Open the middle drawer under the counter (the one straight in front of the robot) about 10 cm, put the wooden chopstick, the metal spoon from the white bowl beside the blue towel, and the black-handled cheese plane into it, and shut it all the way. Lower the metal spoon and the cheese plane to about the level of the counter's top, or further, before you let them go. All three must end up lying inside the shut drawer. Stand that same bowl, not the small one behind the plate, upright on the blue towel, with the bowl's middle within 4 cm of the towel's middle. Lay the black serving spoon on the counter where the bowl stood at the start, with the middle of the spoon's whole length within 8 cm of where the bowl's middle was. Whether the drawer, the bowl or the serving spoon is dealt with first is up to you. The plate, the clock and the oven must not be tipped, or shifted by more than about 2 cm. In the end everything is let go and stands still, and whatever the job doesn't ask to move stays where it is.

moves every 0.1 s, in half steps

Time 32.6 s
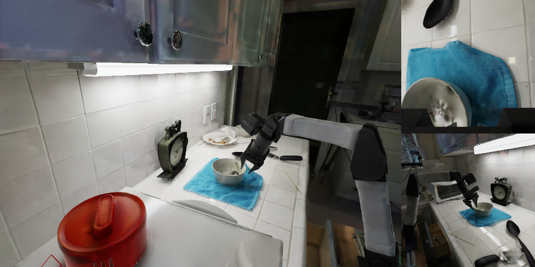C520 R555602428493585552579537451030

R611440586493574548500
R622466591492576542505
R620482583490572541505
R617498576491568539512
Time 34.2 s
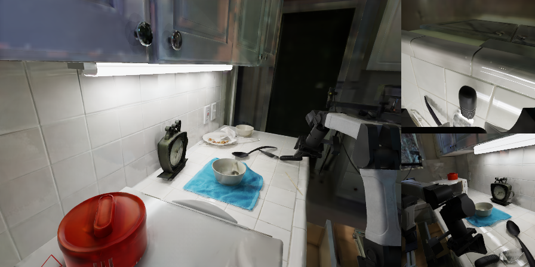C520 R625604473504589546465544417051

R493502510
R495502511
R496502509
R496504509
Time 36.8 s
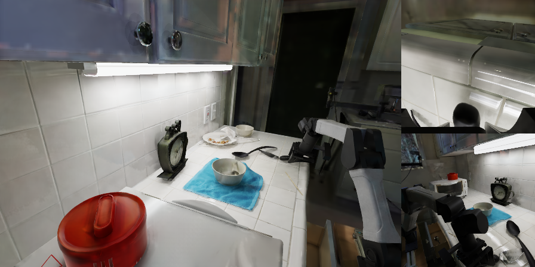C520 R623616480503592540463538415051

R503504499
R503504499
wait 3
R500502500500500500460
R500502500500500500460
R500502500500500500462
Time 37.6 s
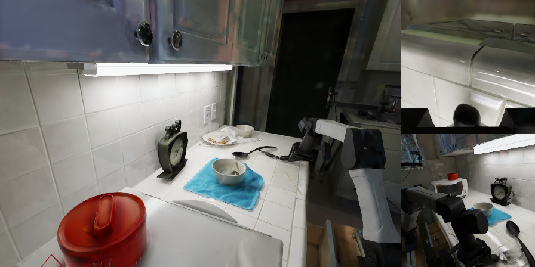C520 R623616480503592540462538416029

R501502498500500500472
R501502498500500500472
R499502497500500500472
R505500484
R512498470
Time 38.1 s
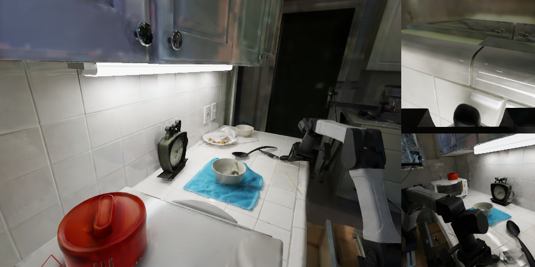C520 R623616480503591541462539416029

R519488445493498500490
R523480424488498500490
R528450439494498498490
R527422455501498498490
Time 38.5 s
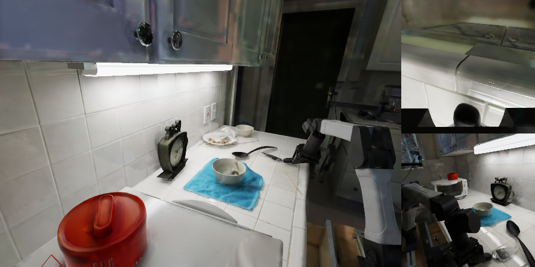C520 R625616472503593537462535414029

R519424479
R510430492510498499490
R506438499512498500490
R504444498512498500490
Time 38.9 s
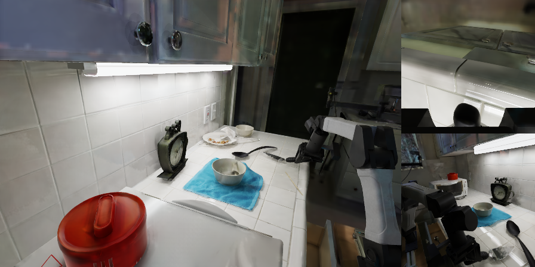C520 R627614471504594535462533414029

R504446501512498500490
R505446503514498500490
R504448505512500500490
R502460504512500500490
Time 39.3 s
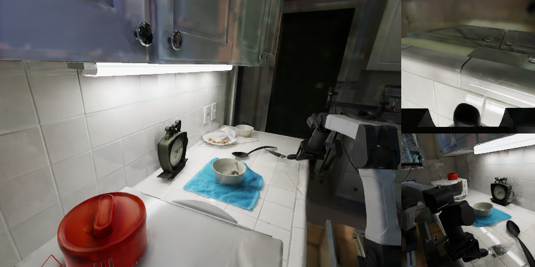C520 R628608471504592538463537415029

R499480504506500502490
hold
R499516502
R499518502
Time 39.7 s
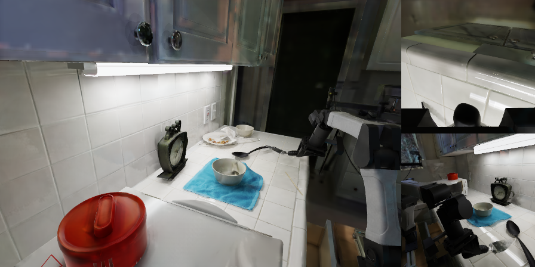C520 R627604471503591541463539416029

R499518502
R499518502
R499518502
R499518502
R502516501
R502514501
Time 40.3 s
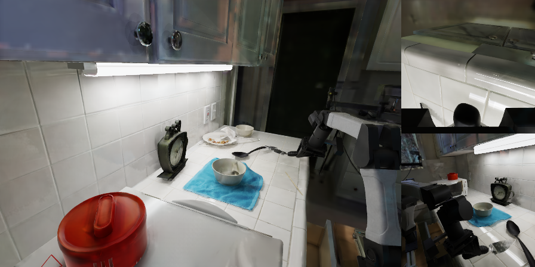C520 R627606471503591540463539416029

R500510500
R500504500
hold
hold
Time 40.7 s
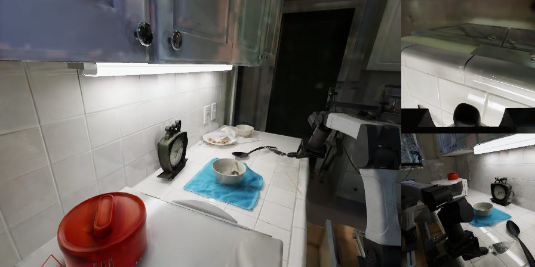C520 R627607471503592540463538415029

hold
R488494459495468497490
R475490417490438493490
R471478364487408487490
R472454327491390485490
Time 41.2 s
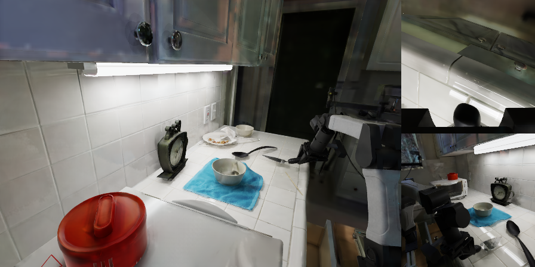C520 R625610460496594533488532406029

R473436311498382484490
R475434307502380487490
R476450306502378487490
R478466302498376489490
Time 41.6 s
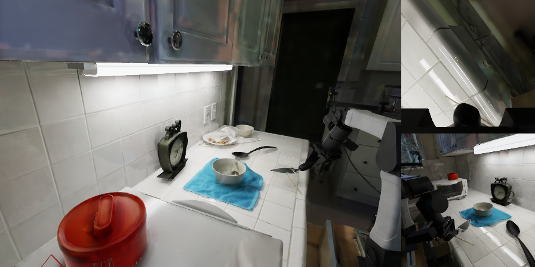C520 R623601434485595528542532415029

R483474303494378487490
R488472306495380485490
R489480326498394477490
R487488341501408472490
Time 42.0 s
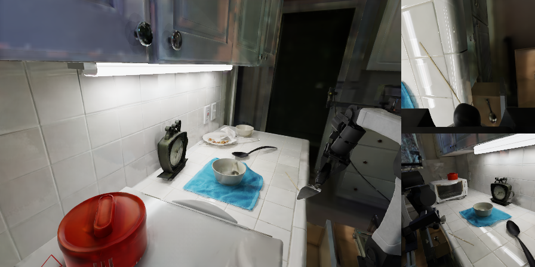C520 R621598409480596518581527449029

R479514372514426464490
R479536400527444455490
R465562425543476463490
R452574452561502475490
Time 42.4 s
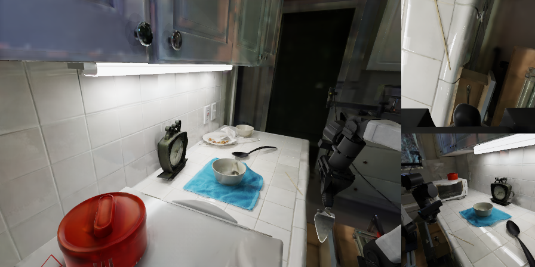C520 R614606389490596524597515480029

R446578462563518498490
R444574468560524518490
R456566479546518525490
R464566482534508522490
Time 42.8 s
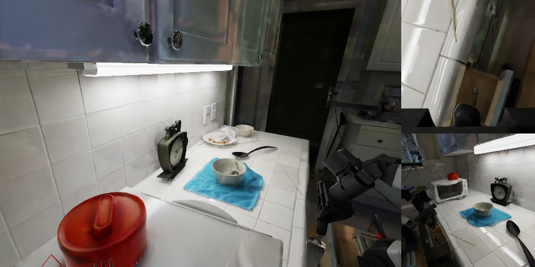C520 R607622378486588546596524484029

R485562486517506511490
R502562487504506501490
R508538498501508498490
R507514504503506499490
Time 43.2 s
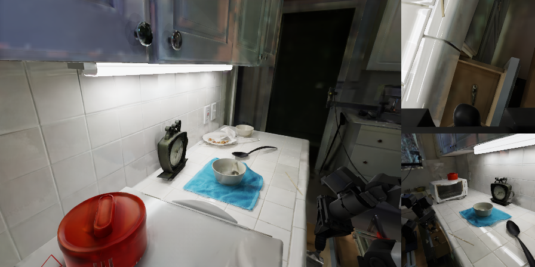C520 R606631374485587547595525484029

R501496510506504502490
R499494509506504502490
R501494506506504502490
R502496504
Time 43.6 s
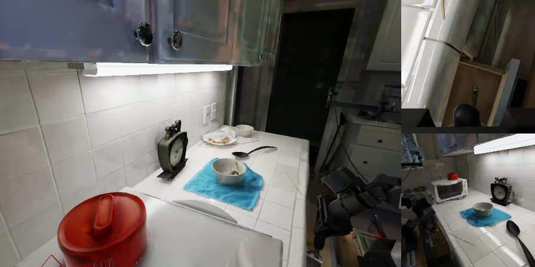C520 R606631375485587548595526483029

R502498504503502499515
R502500501501500498515
R502500501501500498515
hold
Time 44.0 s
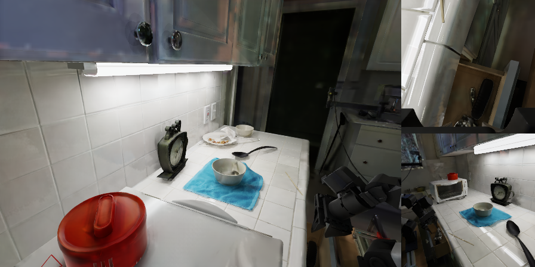C520 R606631376485586549595526483044

hold
hold
hold
hold
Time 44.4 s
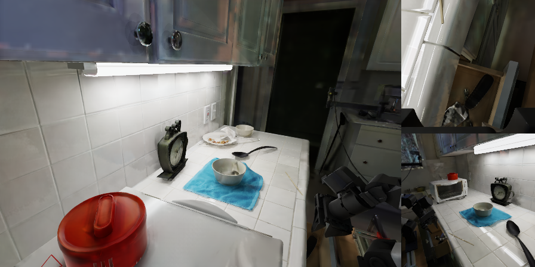C520 R606631376486586549595526483044

hold
hold
hold
hold
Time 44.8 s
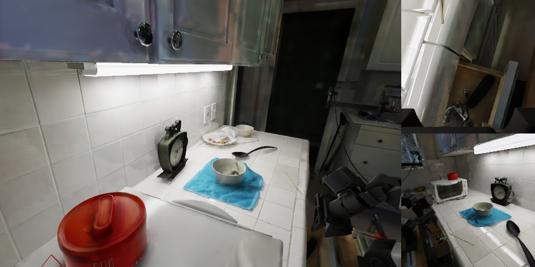C520 R606631376486586549595526483044

R523482512503504495500
R543464526509510489500
R560426563522514488500
R562394592535514487500
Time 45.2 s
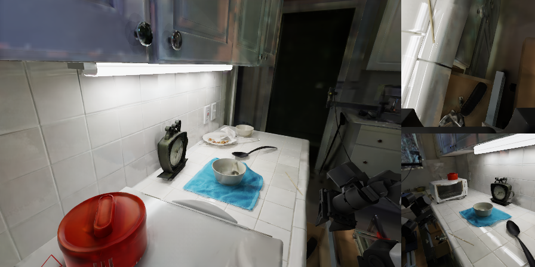C520 R612626381493583555594524476044

R534380627544502483489
R505380646547486478489
R480398656542474475492
R470406657542472475500
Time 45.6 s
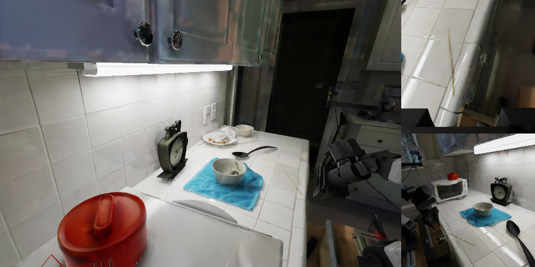C520 R614612399497574567596520482029

R468420641534474477500
R468428627529478478500
R475464593514484483500
R482500565502490487500
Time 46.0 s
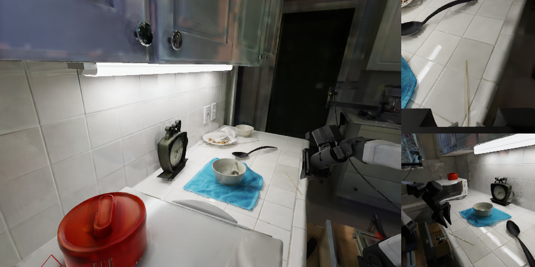C520 R609605419498568574599509494026

R491510532497494491500
R495502516499496494500
R497486512504496498500
R495480511507496500500
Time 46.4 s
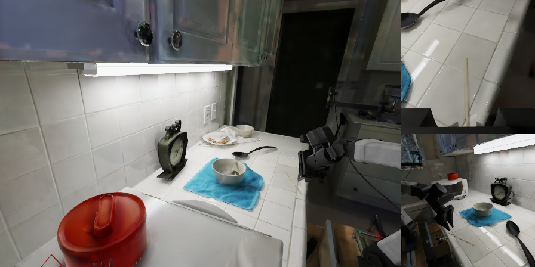C520 R609609420499570571600506495026

R495480511507498500500
R495480511507498500500
R495480511507498500500
R496486509
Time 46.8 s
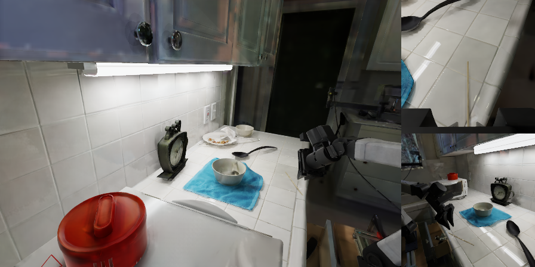C520 R608607422498569573600506497026

R498494506
hold
hold
hold
R501528506491500496500
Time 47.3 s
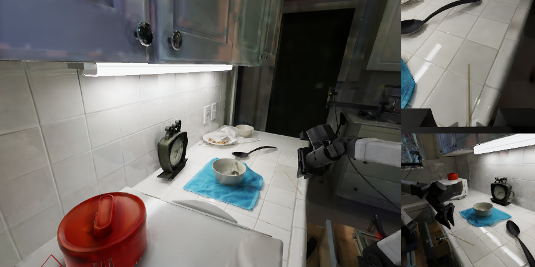C520 R608606422498568573600506497026

R501554513483500494500
R501572513477500492500
R502576508475500491500
R501560503480500494500
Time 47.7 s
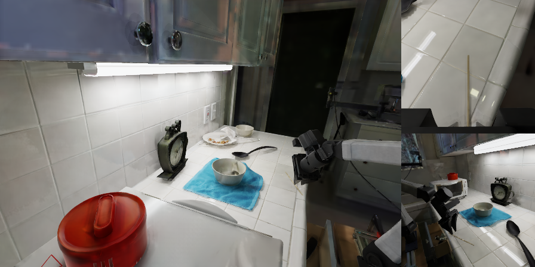C520 R608616424502576565600500497026

R502546501483500496500
R502528501489500498500
R502516501493500500500
R503510499
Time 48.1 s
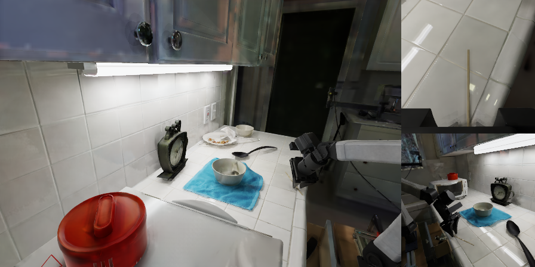C520 R608620424503578562600499497026

R503510499
R503510499
R503510499
R504510498
R502510497
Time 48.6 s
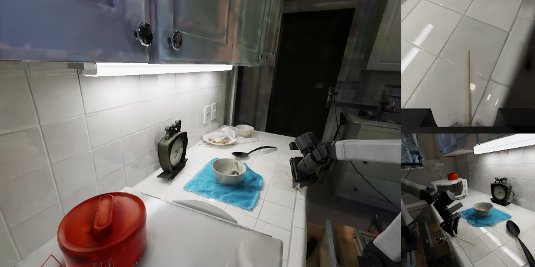C520 R608620424502578562600499497026

R503510495
R503510495
R503510495
R503508495
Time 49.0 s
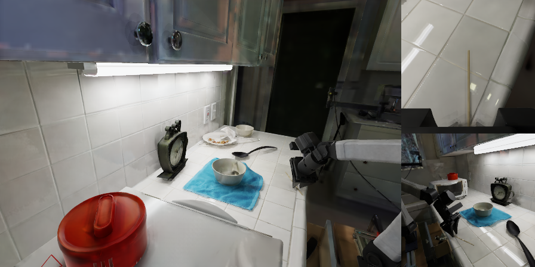C520 R608620424502579562600500498026

R503508495
R503508495498500499474
R503508495498500499474
R504508493498502496488
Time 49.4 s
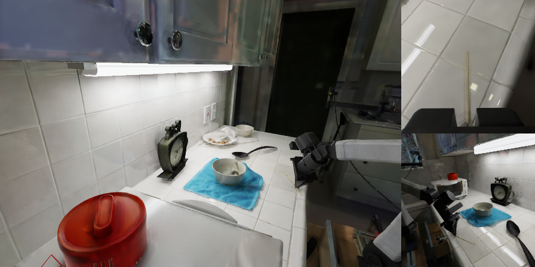C520 R607620425501578562600501498002

R506508494
R506508494
R506508494
R511496476492502495499
R517486459485502490499
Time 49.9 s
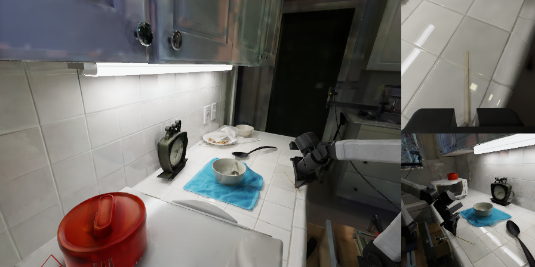C520 R607620424502579562600500497002

R511458464492502495499
R502428475500500500498
R493430488507498504498
R487434501512498508498
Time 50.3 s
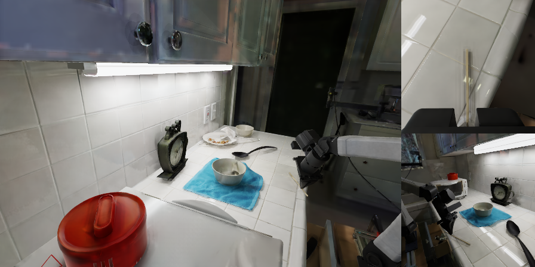C520 R610617420507582557600495496002

R485446505513498509498
R484456506512498508498
R483456508512496510498
R481454511514496511498
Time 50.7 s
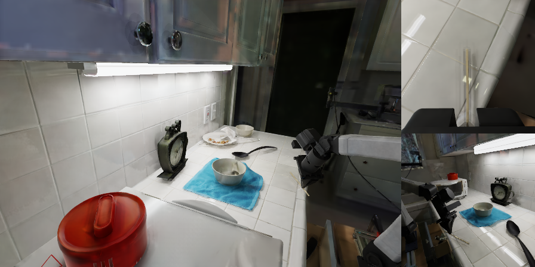C520 R611615420507582557600494496002

R482458512512498510498
R485470509509498508498
R489488502504498505498
R494502498
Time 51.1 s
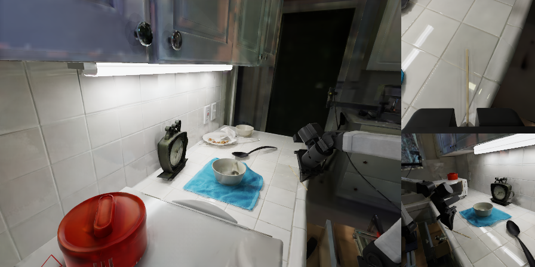C520 R609610421503579561600498496002

R498506499
R501506498
R501506498
R501506498
R503504499
R503506499
R503504499
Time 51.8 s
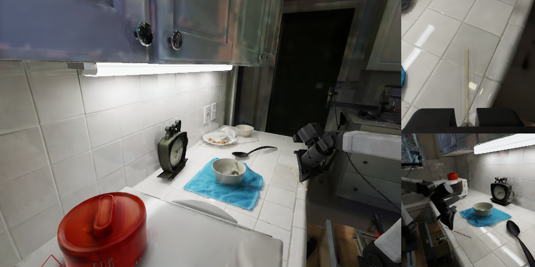C520 R608610421503579561600499497002

R503504499
hold
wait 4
R511500443483522508498
R521500383465544518498
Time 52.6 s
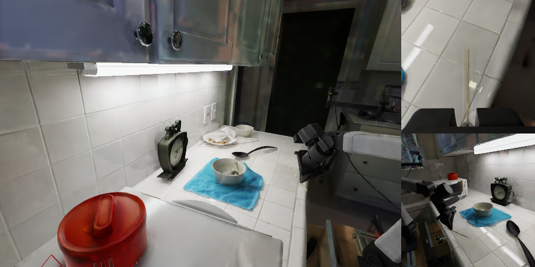C520 R609610419504581559600501493002

R531486324452564526498
R531472291446574532498
R512468291440568533498
R495466299437558535498
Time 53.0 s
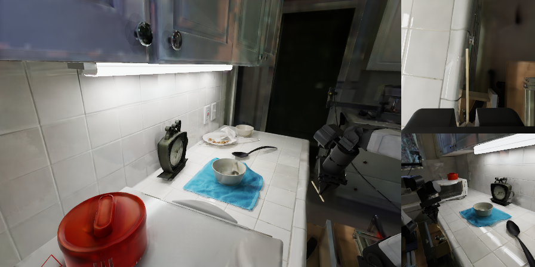C520 R612606392505591541591512461002

R466484340439532535498
R447500372445510536498
R433532409455490535498
R429562433467478536498
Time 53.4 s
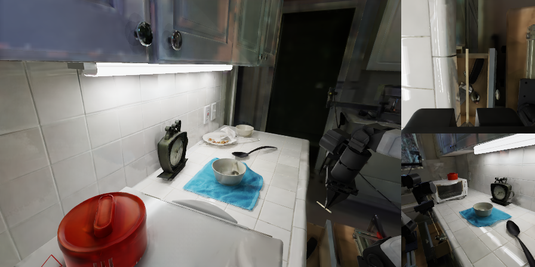C520 R607605376493597521587516453002

R437590461486472536498
R441600492507468538498
R459596516526474534498
R473588527536478528498
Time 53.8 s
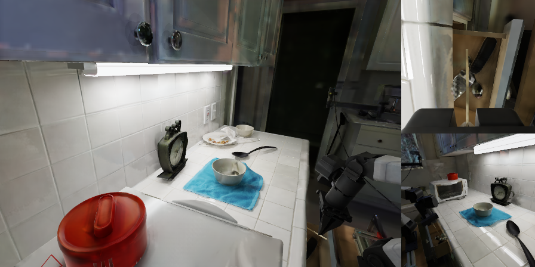C520 R601626368476596512589527463002

R492574512524486518498
R505566492507492507498
R504538493
R499518497
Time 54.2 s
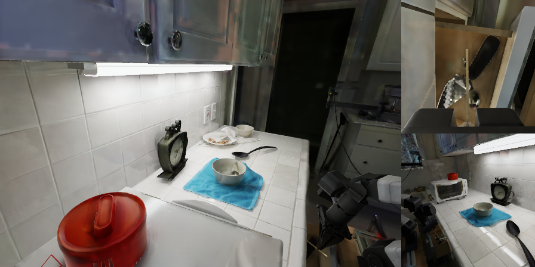C520 R602637366473595515590531468002

R496500507502498504514
R496496507503498502512
R498498503499500502511
hold
